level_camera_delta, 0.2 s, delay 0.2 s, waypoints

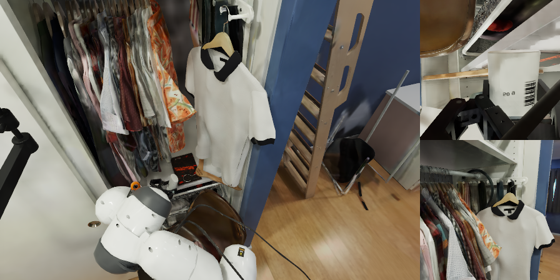R -198 1050 673, 65 46 61, -65 -7 75, 57. Camera 1111, 0 72 69, 100 0 0

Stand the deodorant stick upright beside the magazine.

R459506545528463472460
